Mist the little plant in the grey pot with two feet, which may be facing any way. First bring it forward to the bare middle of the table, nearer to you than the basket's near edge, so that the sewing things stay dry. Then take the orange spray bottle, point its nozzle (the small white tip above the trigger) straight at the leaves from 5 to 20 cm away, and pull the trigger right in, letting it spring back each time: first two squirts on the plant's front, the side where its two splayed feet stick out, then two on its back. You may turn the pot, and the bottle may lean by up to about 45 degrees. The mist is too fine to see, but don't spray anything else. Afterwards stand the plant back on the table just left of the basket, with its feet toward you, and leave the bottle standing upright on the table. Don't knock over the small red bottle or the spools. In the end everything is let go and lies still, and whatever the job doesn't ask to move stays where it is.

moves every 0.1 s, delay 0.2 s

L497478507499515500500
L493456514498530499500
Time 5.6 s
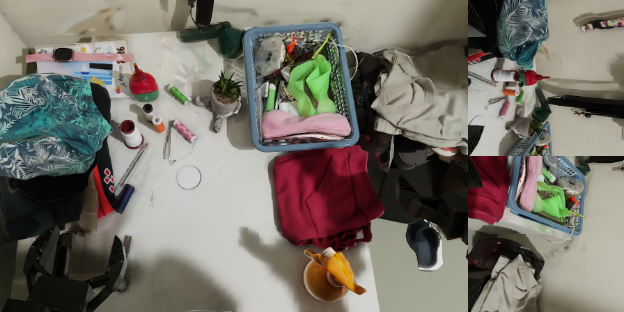C571 R591675308477560577596501528094e591660186 L451671280514526595599500485095e438623143

L492448522499534504500e415495535
L494456526498532507500e415499551
L504470532496529509500
L509481538494526511500
L519495542493523513495
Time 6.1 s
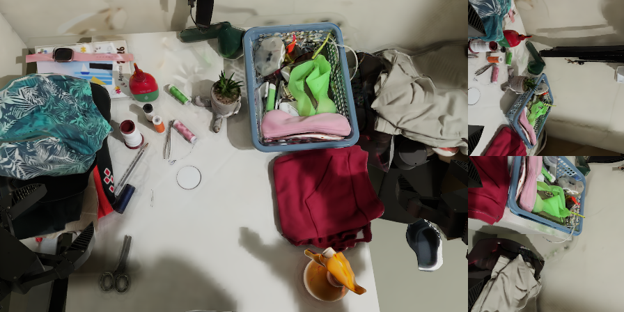C571 R591675308477560577596501528094e591660186 L451654288559533574579497439095e407620159

L523504547492520515495
L528513545492519514494
L528518545494517514500
L527526542495514514500
L526530540496513514500
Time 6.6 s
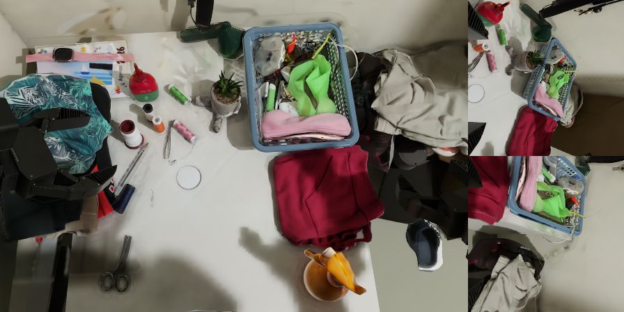C571 R591675308477560577596501528094e591660186 L464655310572556541549499413090e379605211

L527535537496513512500
L529534537497512511500
L529534538497511511500
L531532538498511510500
L531532539499511510500
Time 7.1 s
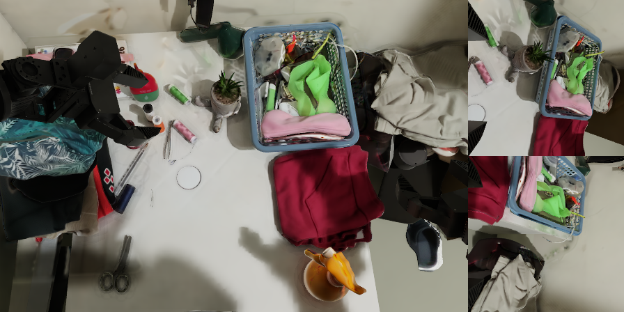C571 R591675308477560577596501528094e591660186 L480671332564575518525501403089e399581260

L530532539498512511500
L528530536498510510500
L526528534499508508500
L519525523500506505500
L515522514500503503500
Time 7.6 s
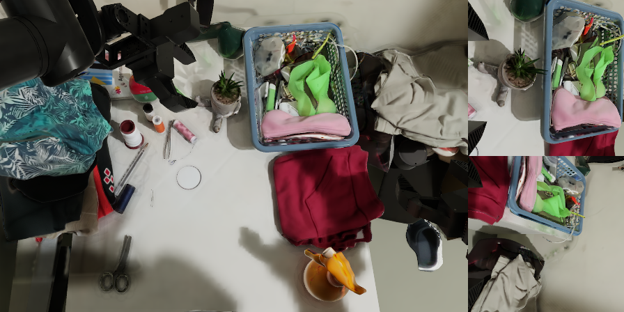C571 R591675308477560577596501528094e591660186 L493685349553585503506500400089e424587281

L506513505
L502504501
L499500501
hold
hold
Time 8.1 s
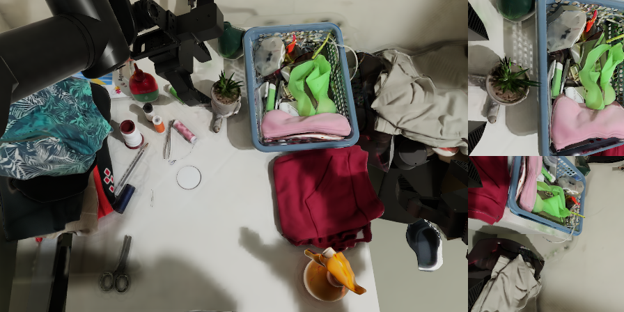C571 R591675308477560577596501528094e591660186 L499692354550587500502500400089e437596285

hold
L507509500501500499500
L514518498
L517524495
L515523498
L513522499
L512521499
L509516499
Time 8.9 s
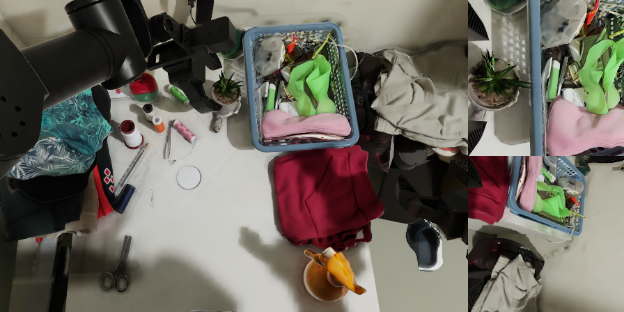C571 R591675308477560577596501528094e591660186 L505700354550586501502501400089e441602286

L506510499
L503504500500499500460e498508498
L502501499500500500460e496505499
L502500499499499499465
L501501499500500500483
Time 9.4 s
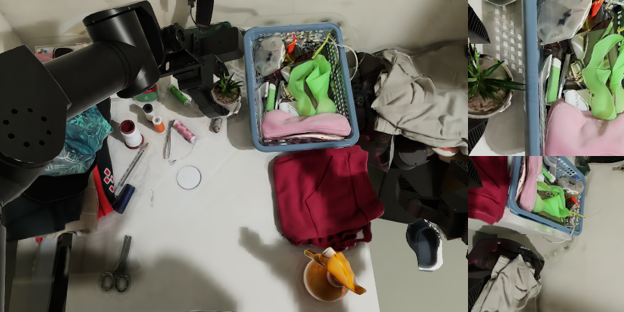C571 R591675308477560577596501528094e591660186 L508706354550586502502501400065e445608286

L501501499500500500486
L501500499500500500486
L500500499500500500486
hold
hold
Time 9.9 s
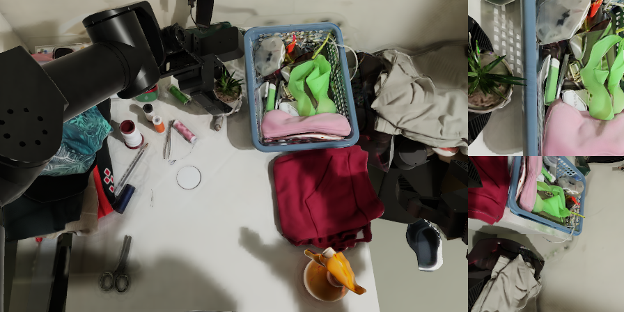C571 R591675308477560577596501528094e591660186 L508706354550586502502501400063e444609285

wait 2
L497494499
L495487498500498500490
L495483494500492500490
L498483489500488499490
L501486478500483499490
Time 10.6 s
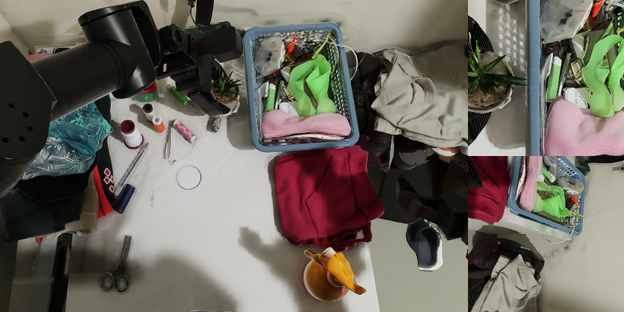C571 R591675308477560577596501528094e591660186 L506704353550587504506500400063e440605285

L502488472500478500490
L504490465499476499490e466495491
L505491465500474499490e469505490
L505494463499473499490
L506495463499474498490
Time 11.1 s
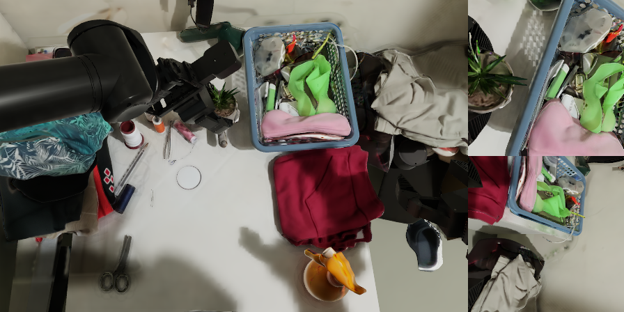C571 R591675308477560577596501528094e591660186 L505699342543587524545502411063e425598282

L504498464499474498490
L504500464499474498490
L505502463499474499490
L504503464499473499490
L504505463499473498490
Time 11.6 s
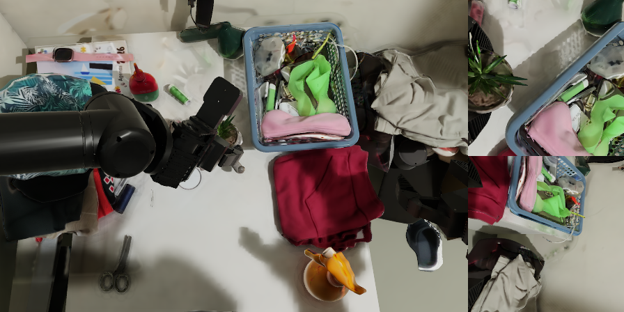C571 R591675308477560577596501528094e591660186 L505698325526587542584501445063e417607277

L504506462499473498490
L505509467499478498490
L505511474499484499490
L503511488499492499490e512510501
L503511495e508500503
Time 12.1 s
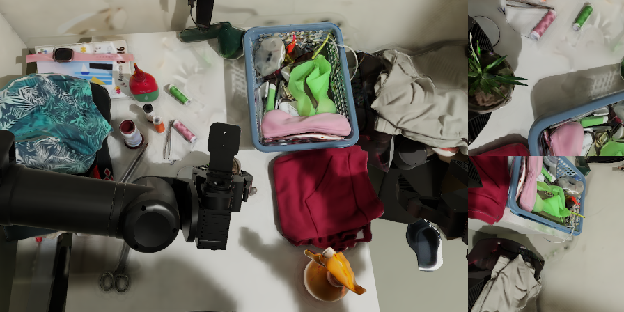C571 R591675308477560577596501528094e591660186 L505702309505586550599501489063e420623274

L499507503
L500505502
L501502502501500500526
L501501501501500500526
L501500501500499500522
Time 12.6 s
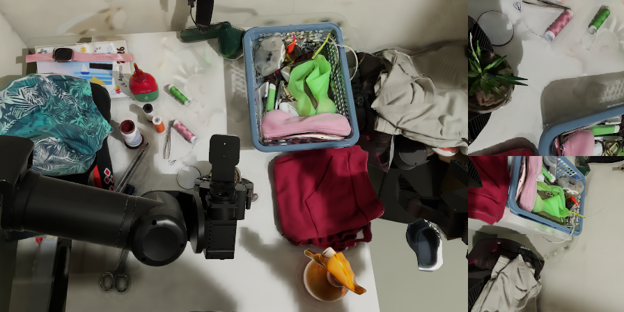C571 R591675308477560577596501528094e591660186 L506706306504587549600500493064e423625274

L500500501500499500510
hold
hold
hold
hold
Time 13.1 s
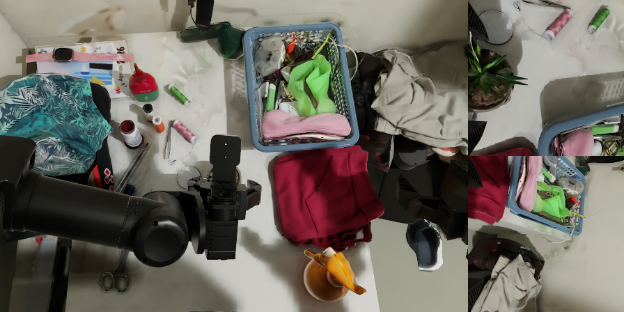C571 R591675308477560577596501528094e591658184 L506706307503587550600500493089e423625274

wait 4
R483505487504488495500 L500486492
R466510474507476490500 L499472484
R461521463505472489500 L500463483
R462521463506472490500e522455459 L500461486e497475509
R469522464506472495482e524462475 L501457492e500467512
R475523464505471499482 L501454496
R486521466503471503466 L501454499
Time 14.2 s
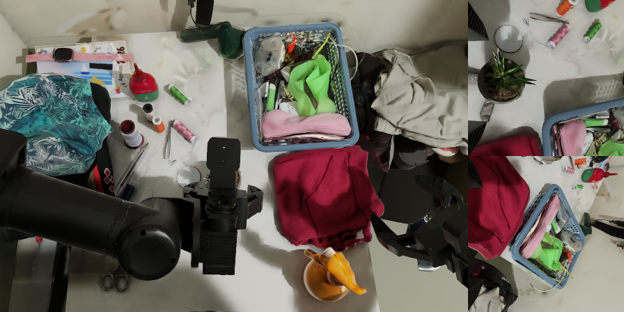C571 R574679296453553570574480564093e598644167 L505691300503587549600500494089e421619276

R491518467502471507474 L501455500e500461508
R501509470499472509477 L501463501e502459508
R506502471496473510487 L501469503
R512494472494473511493 L500484501
R514489472491473512500 L501494501e504479503
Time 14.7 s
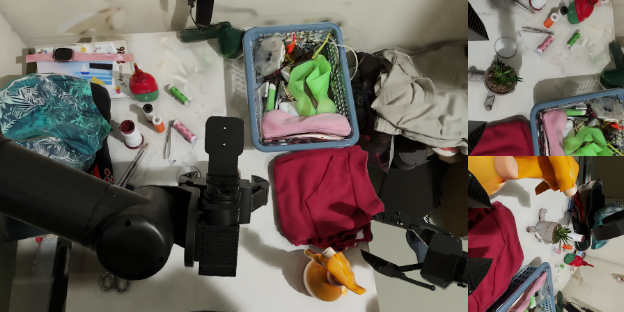C571 R567685277417543536532483593056e611638173 L505671299503587549600500494089e421602280

R512489476492477510500 Le507476504
R508492479493480508500 L499498500
R498497486495487505500
R492501494498494503500e515488514 Le506482502
R493501496499497502500e513488508 Le506481502
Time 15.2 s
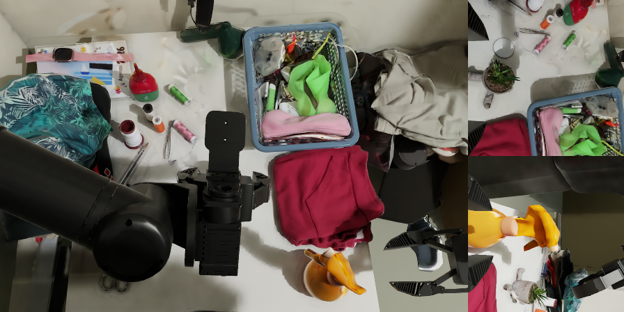C571 R572679264404528492491499600052e623636188 L506668299503587550600500494089e423594281

R499503496 L498499502
R500501498
hold
hold
hold
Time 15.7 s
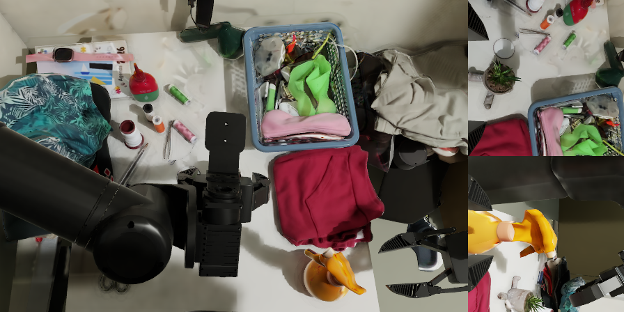C571 R570679262404526488487500599052e626634192 L505668299503587550600500493089e424591281

hold
hold
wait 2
R486501499500498500500
R473502498500495500500
R468503496500495500500
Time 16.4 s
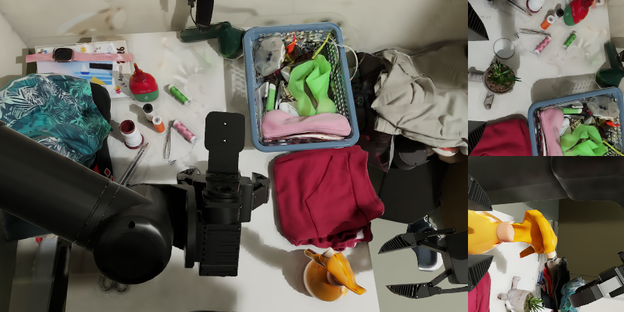C571 R569680262404526487487500599052e626634192 L505668299503587550600500493089e424590281

R469504497e503499505
R471505496e502499503
R473506494
R480504496
R486502498
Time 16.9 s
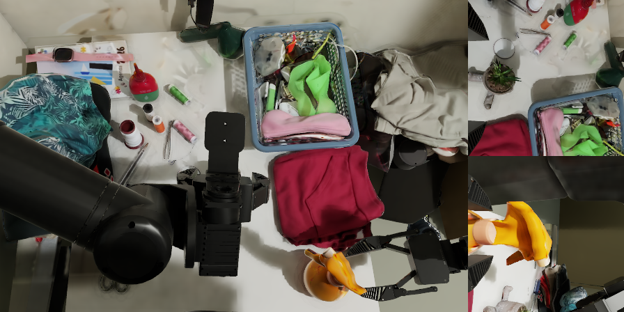C571 R555682260405527483483500599052e626634194 L505668299503587550600500493089e424590281

R493501499501499500468
R497500500501499500468
R498499501501500500476
R499499500500500500486
R499499500500500500486
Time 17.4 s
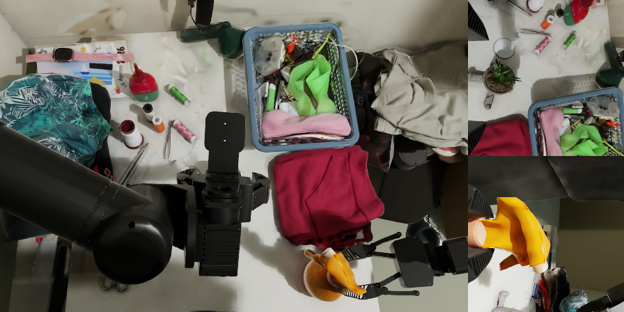C571 R551683259405527483482500598035e625636193 L505668299503587550600500493089e424590281

R499499500500500500486
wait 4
R500493501 L485505499508513504500
R500486501 L470510498515525508500
R491487502497503497490 L459515494517528511500e470477483
R482491503492506494490 L460515494517528511500e470479481
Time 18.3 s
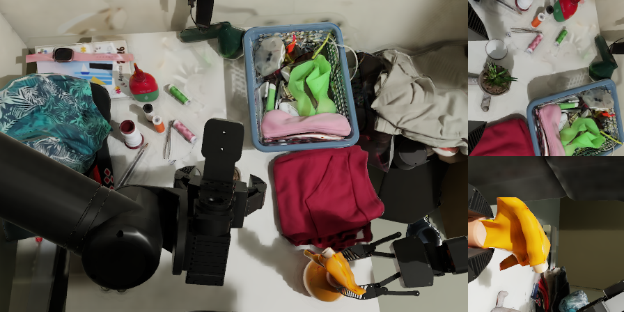C571 R551682259405527483482501598035e626634193 L503669299508582557598504480089e420589280

R471495503487508490490 L464516492516528511479
R463498505484510488490 L470516490516528510479
R459498504482509488490 L479517486516529509460
R457498504481508489490 L486518483515529508460
R459497504482507491490 L495519480515528506460
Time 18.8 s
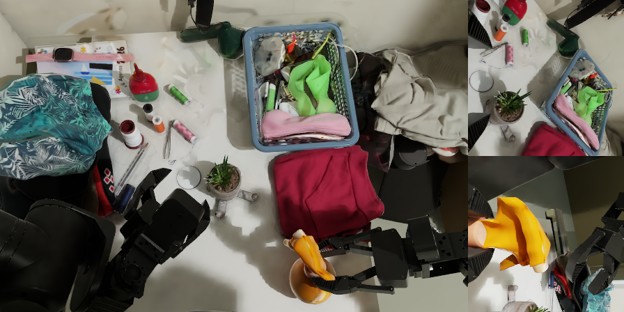C571 R538680263409540491501524597035e630628195 L489675295532564570571533438069e406582270

R462496504484506492490e485536535 L502519478516528505460e497513500
R473496504490504495490e483533525 L512520472517529504464e507520509
R482494504495501498490 L520520469517529503476
R493498502 L525519470516527501491
R496497501 L527517473515524500500
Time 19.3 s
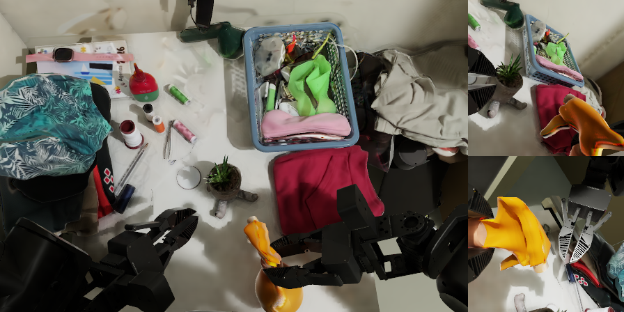C571 R522680264415552489518548586035e627638208 L493682283564546561528561425005e405588270

L523515485509515501500
R498499499 L520511495505508500500e511516506
L511505501503503500500e502510501
L503502501
hold
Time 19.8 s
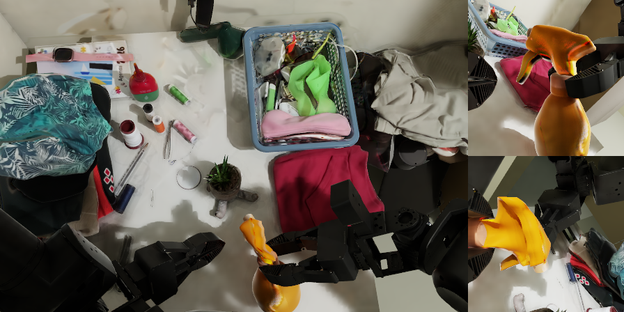C571 R521680265416552488519549585035e626640211 L505689274580537547505574433000e415597277

hold
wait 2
L512505506500500498500
L524511512501500497500
L529512513
L526510511
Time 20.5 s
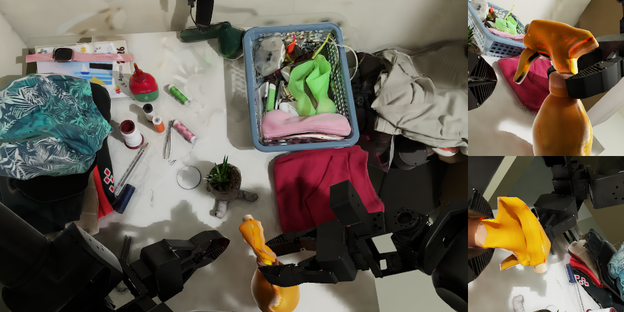C571 R520680264415552488518549585035e626640211 L508690276581536547506574433000e416600278

L517505508
L511499501
L510495495
L511491491e501502500
L510490490e500502500
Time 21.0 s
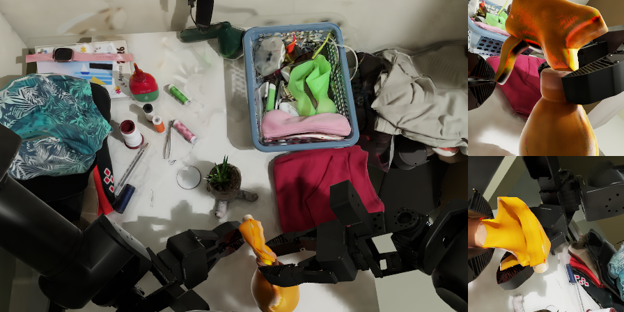C571 R520680264415552488518549585035e626640211 L518693279581535547506575434000e421606280

L511488488
L513486488
L510491492
L506495495
L505494496
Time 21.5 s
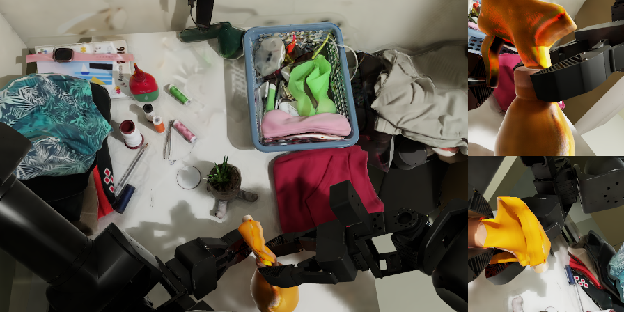C571 R520680264415552488518549585035e626640211 L521690276580536548506575434000e422606280

L505494496
L505494496
L505494496
L505495496
L505495496
L505494496
L505494496
L505495496
L505495496
L505494496
L500500501
L495505507
L490510512
L486514515
L490510510
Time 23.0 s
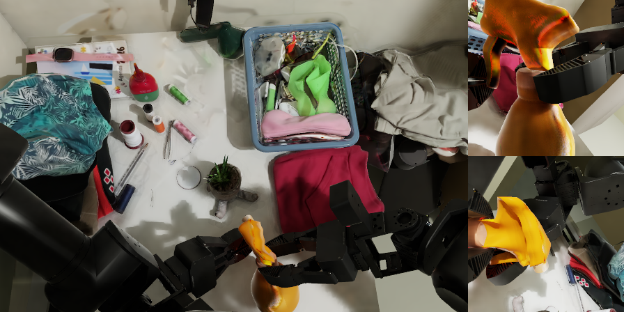C571 R520680264415552488518549585035e626640211 L520691277581534547507575434000e422606280

L494506505
L497502501
L499501500
L502498497
L505495495
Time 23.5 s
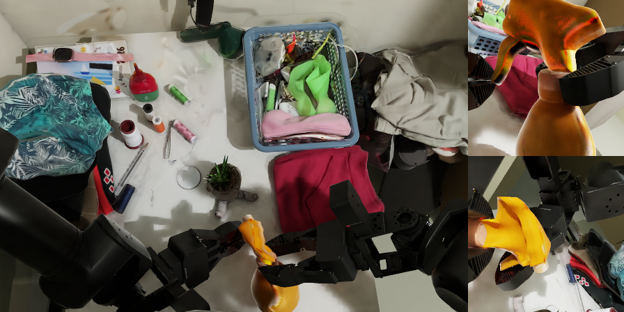C571 R520680264415552488518549585035e626640211 L517693280582534547507575434000e420606279

L507493493
L508491491
L510489490
L510489491
L507493494
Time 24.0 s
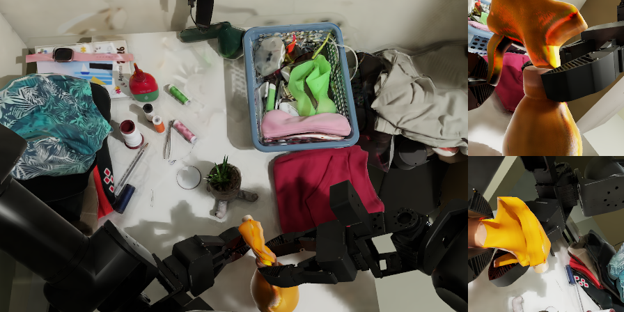C571 R520680264415552488518549585035e626640211 L520691277581535548506575434000e422606280

L505494496
L505494496
L505495496
L505495496
L505494496
L505494496
L505495496
L505495496
L505494496
L505494496
L505495496
L505495496
L500500502
L494505508
L488509511
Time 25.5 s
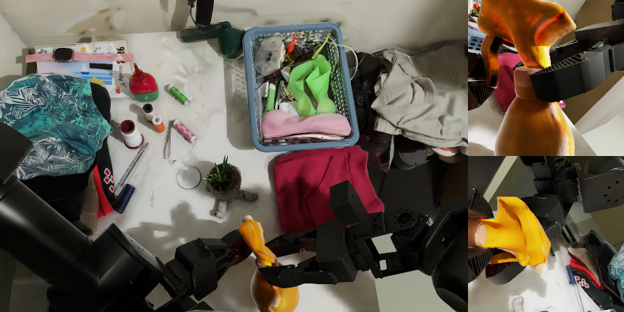C571 R520680264415552488518549585035e626640211 L521690276580536548506575434000e422606280

L484512513
L478505502
L472497493
L470494493497495503500
L471493495494490504500
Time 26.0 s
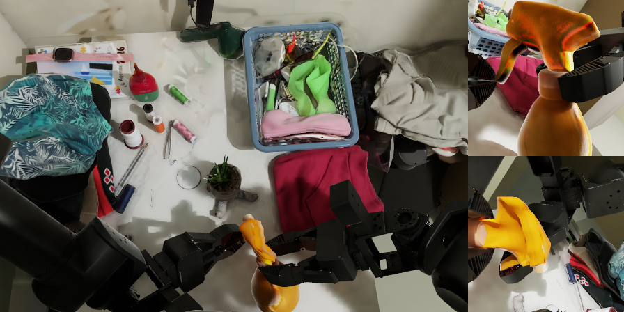C571 R521680264416552488518549585035e626640211 L514692278582534547507575434000e418605278

L473494501489483507500e472491484
L474496506485477509500e473493483
L479492512483474508514
L481492515482474508509
L483490524481474506538
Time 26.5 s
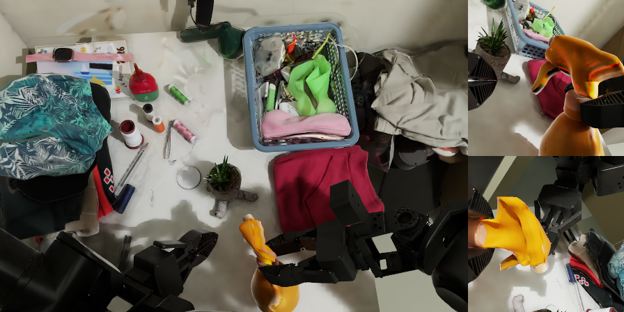C571 R521680264416552488518549585035e626640211 L500690277561553559520562424001e407599272

L484490531480474504533
L490489538480475502540
L494489542480475500540
L509489537479475499540
L522490530478476499533
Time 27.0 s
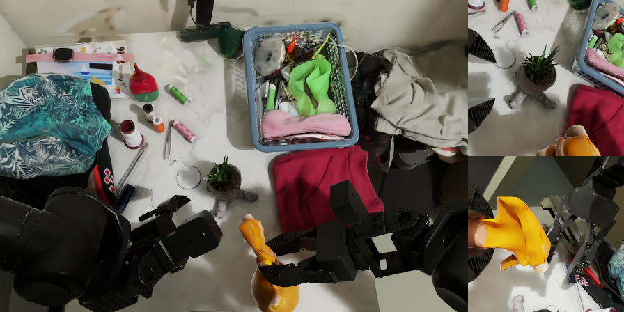C571 R520680264415552488518549585035e626640211 L491688289528581551554531421048e405591271

L531492523480480499520
L533495519482482499509
L523503513488488499500
L513510511494493499500
L504509504496497500500
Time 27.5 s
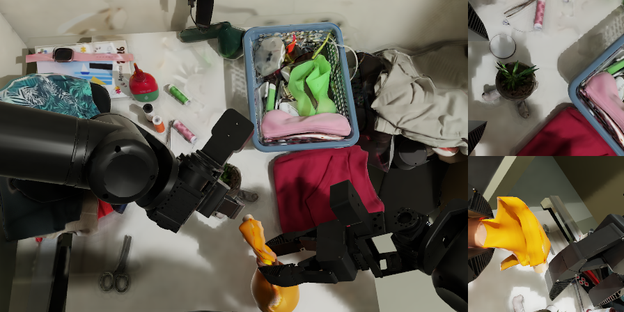C571 R520680264415552488518549585035e626640211 L502685299515596525580502441088e419583279

L501503502
hold
hold
hold
hold
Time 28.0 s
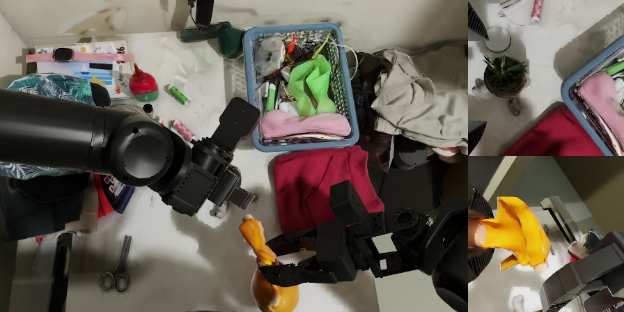C571 R520680264415552488518549585035e626640211 L504687301515597521583499444088e423586281

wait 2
L500513505
L500524509501499501500
L501530508
L503529507
L503527506
L502526505
L502520503
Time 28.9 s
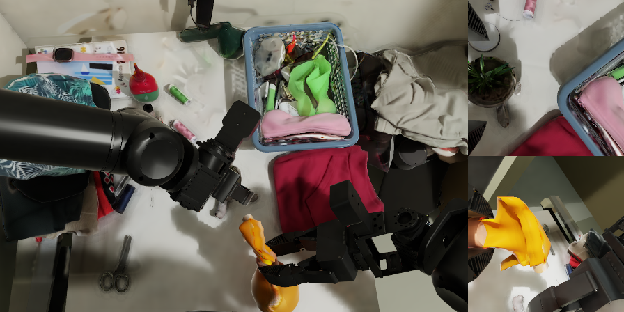C571 R520680264415552488518549585035e626640211 L505699305514596522583500444088e427591283

L501513502
L501506501500500500460
L500502500500500500460
L500501500500500500466
L500501500500500500483
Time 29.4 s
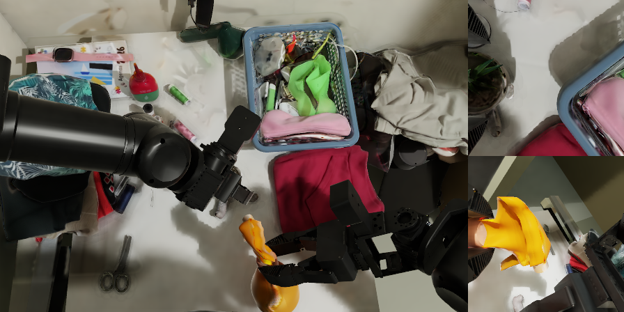C571 R520680264415552488518549585035e626640211 L506706307514597522583500445074e430596284

L500501500500500500485
L500501500500500500485
L500500500500500500484
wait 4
L500496500500503500490
L500492500500505500490
L499490500500513500490
L499490500501520499490
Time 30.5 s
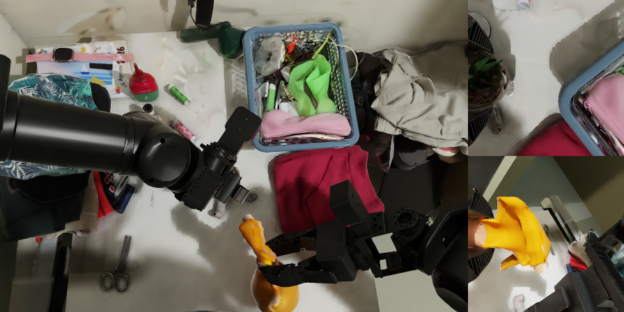C571 R520680264415552488518549585035e626640211 L506705306515597521582500442065e430595284

L497493500501527500490
L497496498501532501490
L496497499501533501490
L497497499501533500490
L496497499501533500490
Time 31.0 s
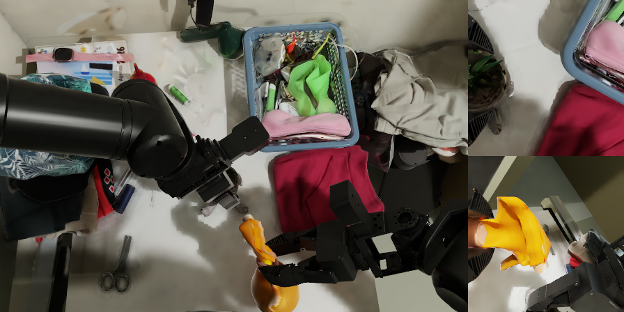C571 R520680264415552488518549585035e626640211 L506703304523597512547500412065e431588284

L497498496500533501490
L497498497500533500490e500495499
L498498497501534500490e498497499
L497498496500533500490
L497498495500533500490
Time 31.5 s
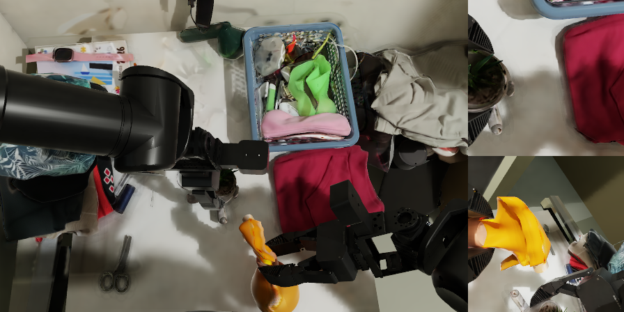C571 R520680264415552488518549585035e626640211 L504703302526597496485500401065e433584284

L496499499501533500490
L496499498500533500490
L496499498500533500490e502509502
L496499499501533500490e501513502
L499499497500532499490
